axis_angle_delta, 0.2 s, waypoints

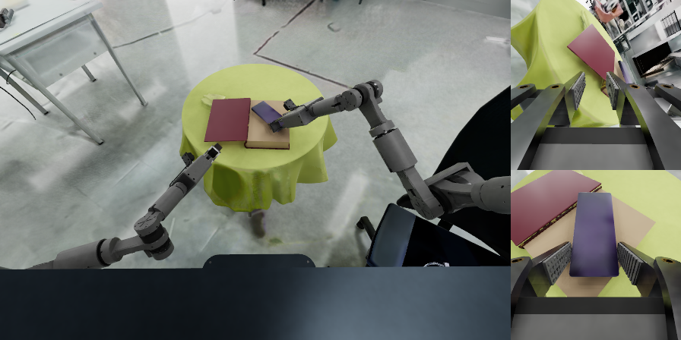R 623 -75 70, 52 42 -74, 63 -78 1, 63. L 481 140 85, 87 -27 -42, 16 -66 74, 30. Base. Camera 63 0 656, 52 1 -85, 0 -100 -2

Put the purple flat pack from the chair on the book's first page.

right position: 0.2 0.0 -0.1; rotation: 0.63 -0.48 -0.61 0.3; gripper: 2.1
left position: 0.0 0.0 0.0; rotation: -0.24 -0.96 -0.16 0.1; gripper: 3.2
base: 0.0 0.0 0.0
